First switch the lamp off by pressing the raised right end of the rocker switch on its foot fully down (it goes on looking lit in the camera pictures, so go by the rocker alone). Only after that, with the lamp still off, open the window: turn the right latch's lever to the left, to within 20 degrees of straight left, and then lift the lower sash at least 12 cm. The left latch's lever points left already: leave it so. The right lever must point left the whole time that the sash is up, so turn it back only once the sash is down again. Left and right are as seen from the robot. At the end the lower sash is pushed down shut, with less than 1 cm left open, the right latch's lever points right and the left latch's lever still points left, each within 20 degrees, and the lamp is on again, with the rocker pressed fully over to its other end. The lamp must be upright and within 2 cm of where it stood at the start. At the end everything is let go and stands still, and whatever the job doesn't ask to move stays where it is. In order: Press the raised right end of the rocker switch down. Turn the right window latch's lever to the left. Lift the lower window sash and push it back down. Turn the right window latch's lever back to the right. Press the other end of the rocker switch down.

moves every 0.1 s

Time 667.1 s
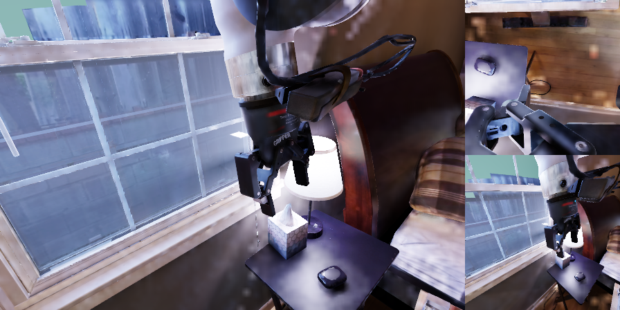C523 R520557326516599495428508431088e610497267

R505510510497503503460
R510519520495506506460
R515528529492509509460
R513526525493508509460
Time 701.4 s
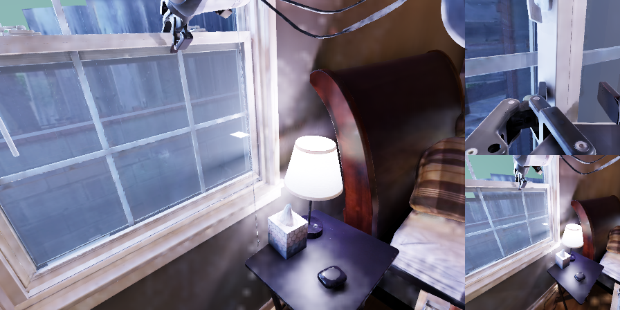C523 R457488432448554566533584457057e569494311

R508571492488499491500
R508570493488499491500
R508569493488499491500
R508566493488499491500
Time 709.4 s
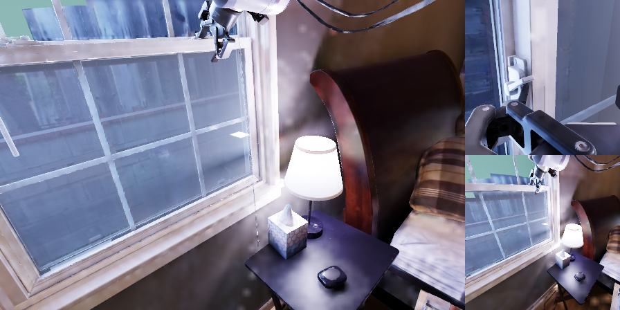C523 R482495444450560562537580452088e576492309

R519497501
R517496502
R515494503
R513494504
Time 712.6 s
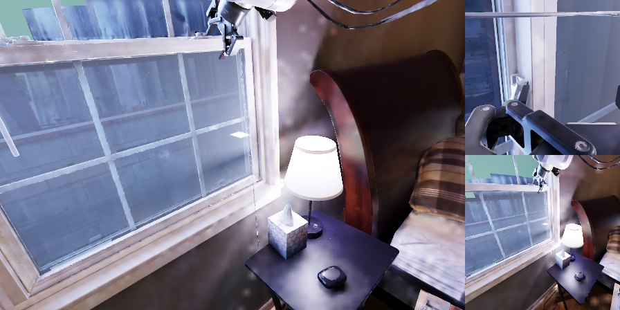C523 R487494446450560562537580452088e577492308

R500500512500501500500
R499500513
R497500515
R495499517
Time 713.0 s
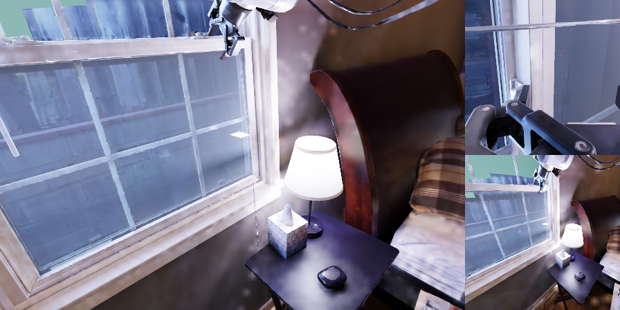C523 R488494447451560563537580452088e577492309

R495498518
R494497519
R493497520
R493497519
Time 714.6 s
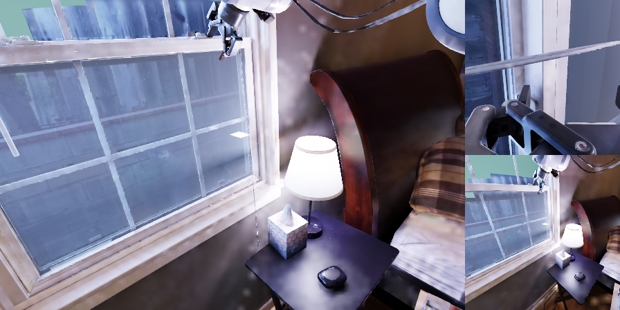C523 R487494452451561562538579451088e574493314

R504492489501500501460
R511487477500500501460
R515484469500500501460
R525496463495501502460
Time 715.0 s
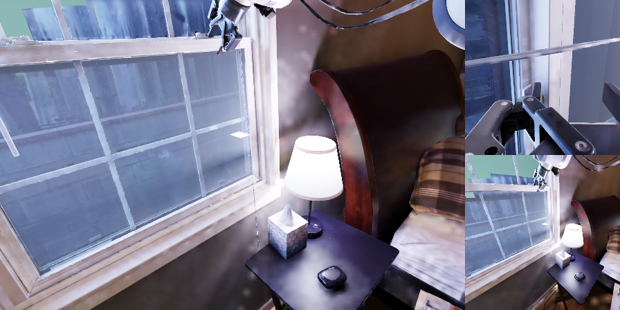C523 R488491450451561562537580452062e575493313

R534511460490501503460
R541524460486502503460
R535524467489502502460
R535528469489502503461
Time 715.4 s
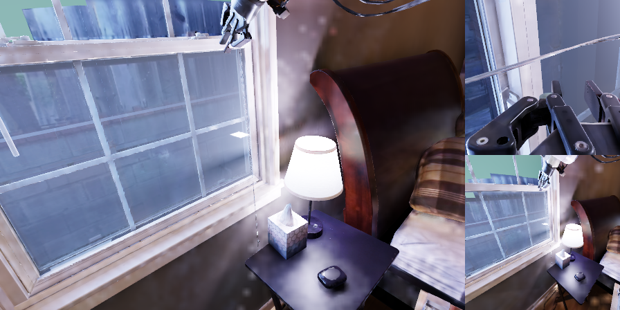C523 R496494444450566556534575443026e579491307

R535532469488503503470
R539537469486503504479
R535531472488503503488
R535532471489504503500
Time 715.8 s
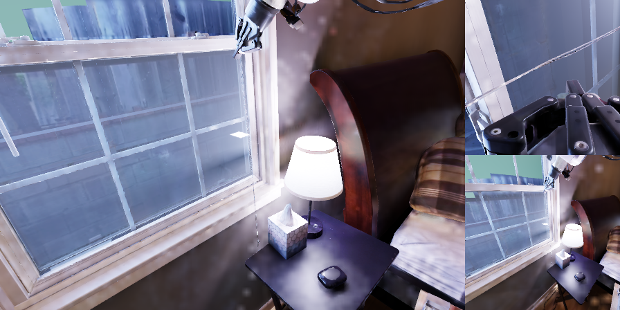C523 R505502441449571549530568433000e583490303

R535534470488505503500
R537538468487505503500
R532532471489505503500
R533533471489506504500
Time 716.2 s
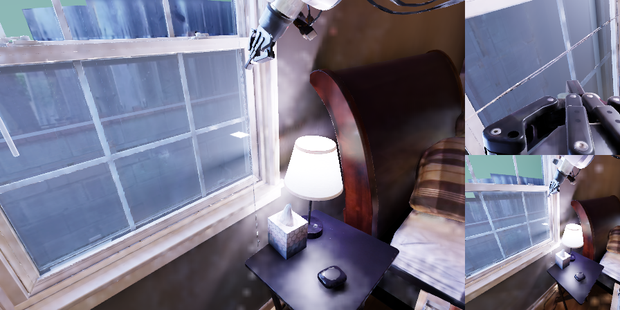C523 R513510437449575543527561425000e586490299

R533534470488507504500
R536538468487508504500
R531532471489507504500
R531533470489508504500
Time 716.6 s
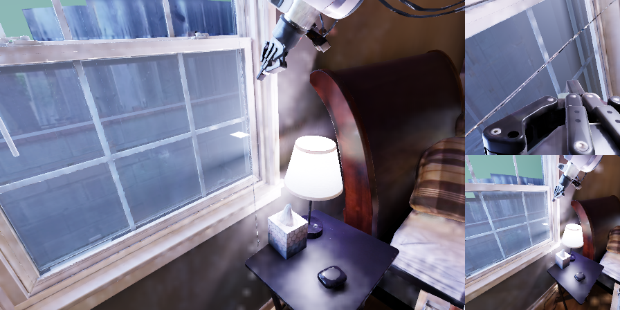C523 R521519433449577537521553418000e589490296

R531535469488508504500
R534539468487509504500
R529533471489508503500
R530533471489508504500
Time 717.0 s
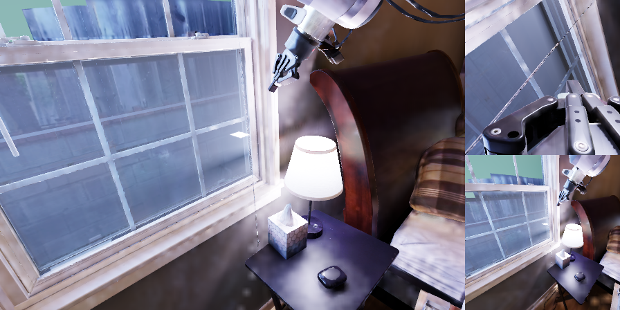C523 R530528430449580532515545412000e592490293

R530534470488509504500
R533538468487510504500
R528532471489508503500
R528533471489508504500
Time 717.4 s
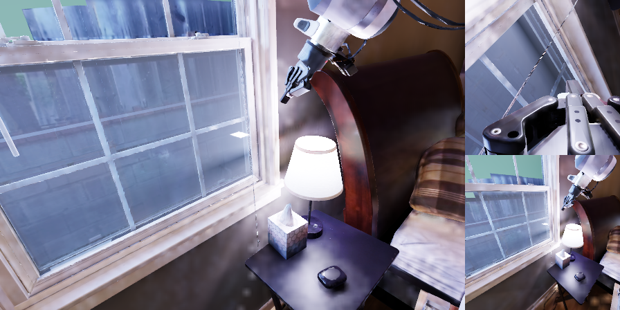C523 R538536426449582527508535407000e593490291

R528534470489509504500
R531538469488510504500
R526532471490508504500
R525533471490508504500
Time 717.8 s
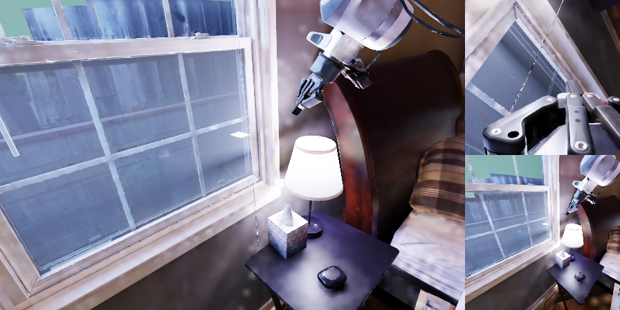C523 R546545423448583522501526403000e595490289

R525535471489509505500
R528539471488510505500
R524533473490509504500
R523535474490509505500
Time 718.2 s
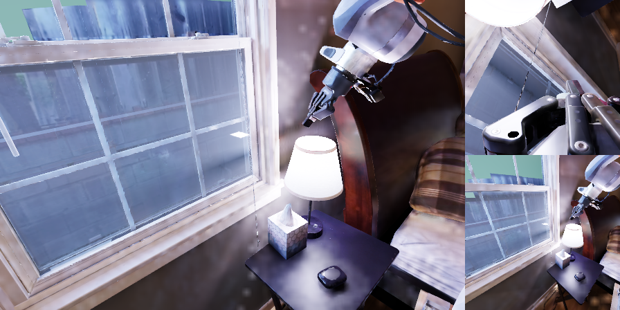C523 R554555420447583518493517402000e596490289

R523536474489510505500
R525540473488510506500
R521534476490509505500
R520536478490509506500
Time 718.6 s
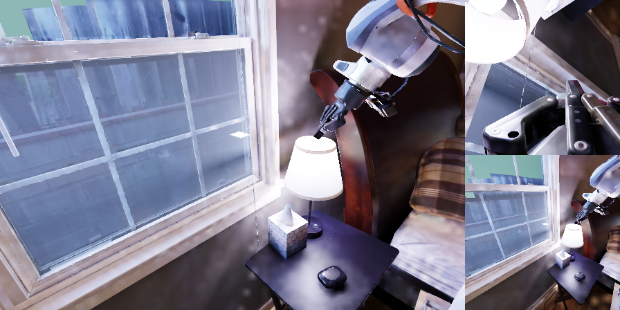C523 R561564416444582514485507401000e597490289

R520539480490510506500
R522545480489510506500
R518539482490509505500
R518541484491509506500
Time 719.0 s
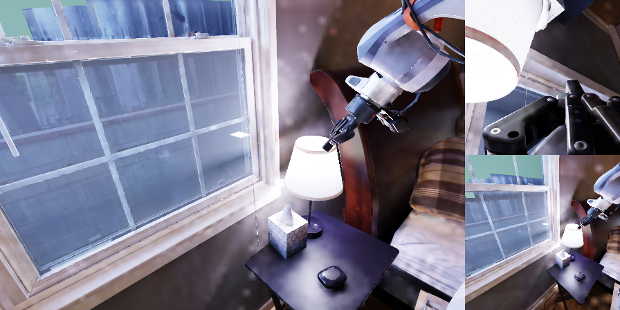C523 R568573414441580512476497403000e597490291

R518542485491509506500
R521547485491510507500
R517541486492508506500
R517542487492508506500
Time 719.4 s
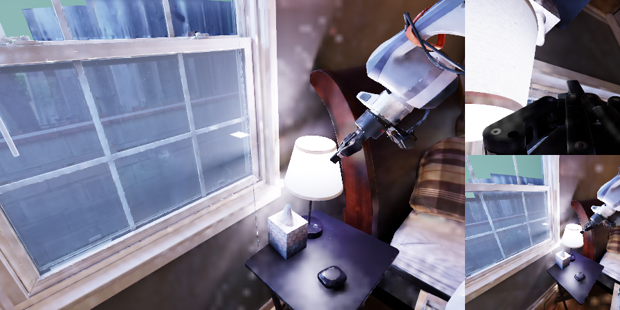C523 R574584413437577511468487406000e597490295

R516544488492509507500
R518547488492510508500
R515541488493508506500
R515543488493508507500
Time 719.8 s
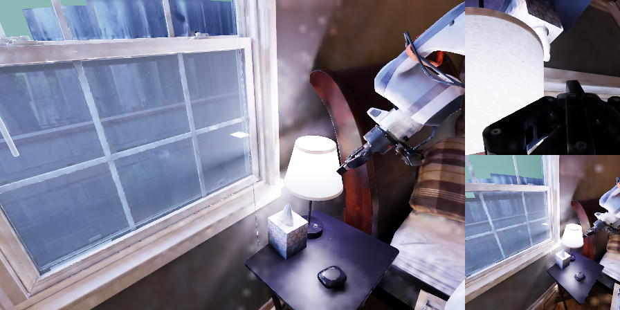C523 R580595413433573513460479411000e595491303

R513544489492509508500
R515548489491510509500
R512542488492508507500
R513544489492509507500
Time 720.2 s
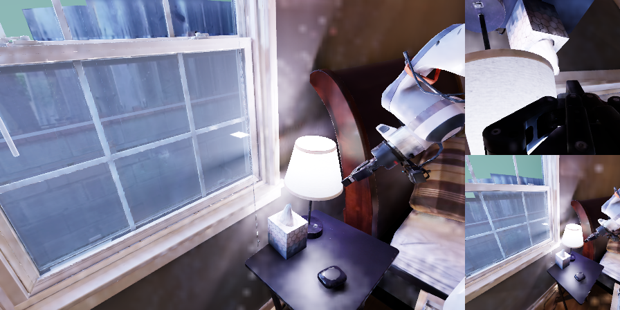C523 R584606414429569515454471416000e593492313

R512544492492510508500
R514547493492511510500
R512540493493509508500
R513543494493509508500
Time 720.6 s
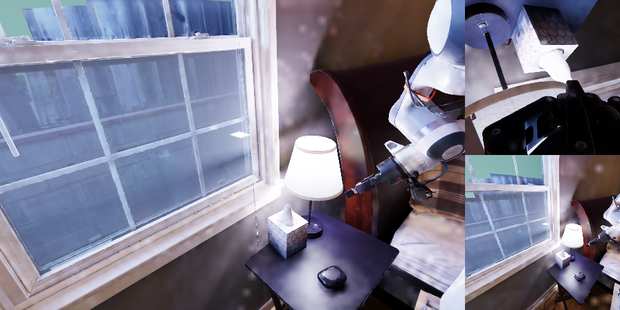C523 R589617414425564519448462423000e591496325

R512544497492510509500
R513547498491512510500
R509537496492509508500
R508540497492509508500
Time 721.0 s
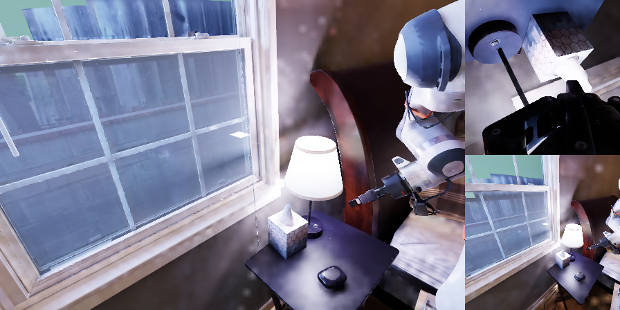C523 R593628416423559524443454432000e590503337

R506541500491511510500
R505541501491512510500
R505546502489514511500
R503548505488516512500
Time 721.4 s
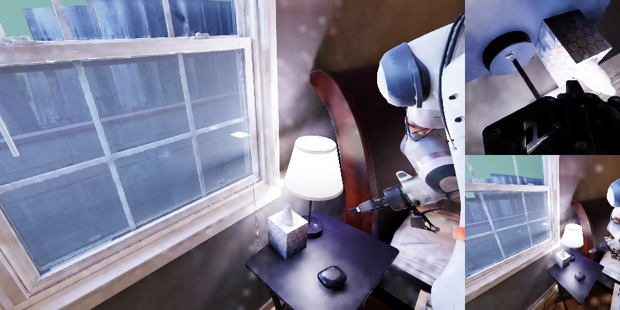C523 R596640419422554531440446442000e591511348

R501540504488514511500
R497539508487516512500
R493537513485518513500
R492527510487515511500
